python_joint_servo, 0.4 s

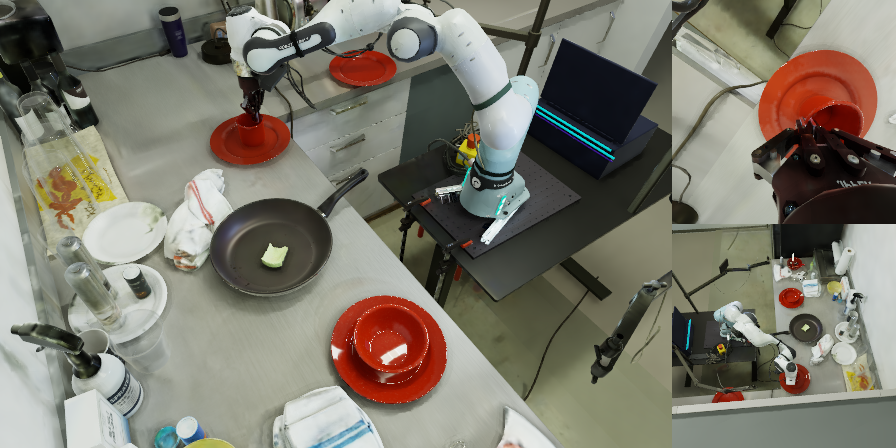R joints -60 46 16 -67 -9 112 6, 490 -571 74, 2 4 -100, 78 62 4, 5. Camera 914 625 985, -34 -56 -76, -85 52 0
arm.servo_j([-1.050, 0.806, 0.274, -1.170, -0.164, 1.952, 0.110])
arm.gripper.move(0.005)

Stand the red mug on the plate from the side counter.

arm.servo_j([-1.029, 0.817, 0.256, -1.153, -0.181, 1.957, 0.135])
arm.gripper.move(0.000)
